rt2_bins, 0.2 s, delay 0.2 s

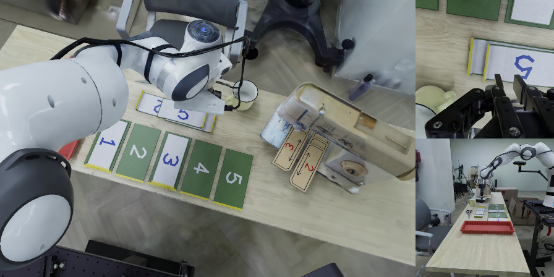R 686 -185 142, 0 0 -100, -9 100 0, 22. Camera 302 -248 910, 34 1 -94, 21 -98 6

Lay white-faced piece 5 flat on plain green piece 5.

0 134 127 128 128 128 121 192
